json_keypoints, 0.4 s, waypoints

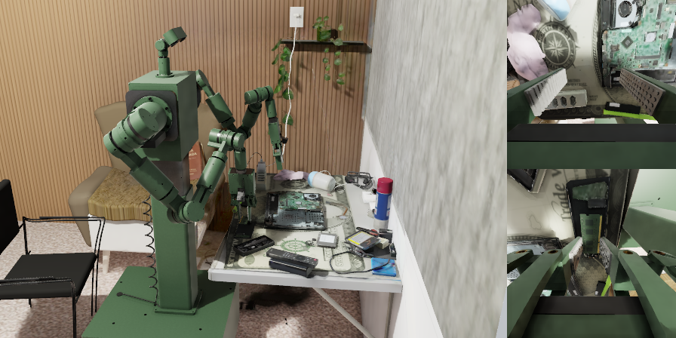R 309 -88 59, 2 26 -96, -100 7 0, 29. L 428 294 134, 17 0 -98, -1 -100 0, 81. Camera 516 -1776 874, -10 93 -34, 99 10 0
{"right": {"points": [306.1, -120.0, 174.5, 333.0, -90.0, 58.8, 284.4, -86.6, 58.7]}, "left": {"points": [407.1, 293.7, 252.5, 427.8, 243.3, 134.1, 428.4, 344.7, 134.5]}}

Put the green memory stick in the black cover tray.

{"right": {"points": [296.5, -118.9, 167.8, 319.3, -87.9, 52.2, 276.7, -86.5, 52.0]}, "left": {"points": [407.0, 293.5, 252.2, 427.7, 242.2, 133.9, 428.2, 345.3, 134.2]}}
